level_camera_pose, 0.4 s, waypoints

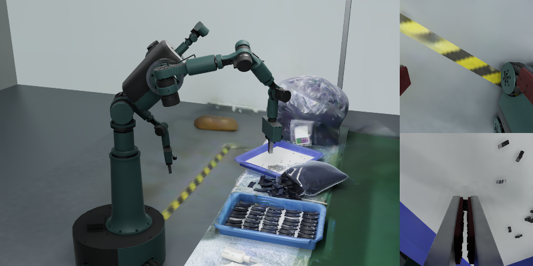R 324 812 1994, 0 100 0, 19 0 -98, 2. L -188 1198 2647, 10 99 2, 14 1 -99, 86. Base. Camera 864, 0 34 94, 100 0 0
R581703748500600500519500402002 L453799912510599502514501401086 B500500500

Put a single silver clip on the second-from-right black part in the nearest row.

R581697748500600500519500402000 L453799912510599502514500401086
